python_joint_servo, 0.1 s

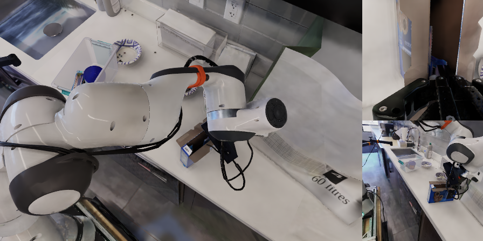R joints -4 19 -21 -108 34 114 -33, 576 -147 133, 6 42 -91, 16 89 42, 6. Camera 201 -308 949, 35 29 -89, 66 -75 1
arm.servo_j([-0.070, 0.325, -0.367, -1.891, 0.597, 1.998, -0.572])
arm.gripper.move(0.006)

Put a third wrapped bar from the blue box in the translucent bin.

arm.servo_j([-0.041, 0.309, -0.369, -1.906, 0.539, 2.044, -0.524])
